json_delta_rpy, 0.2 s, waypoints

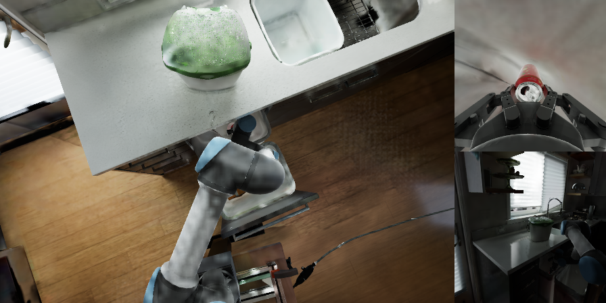R 623 -253 -369, 14 9 -99, 14 -99 -7, 63. Camera 360 -129 919, 12 -3 -99, -25 -97 0

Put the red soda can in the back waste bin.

{"arm": {"position": {"x": -8.7, "y": -5.3, "z": -21.0}, "rotation": {"roll": 0.5, "pitch": 7.2, "yaw": 0.9}, "grip": 0.74}}
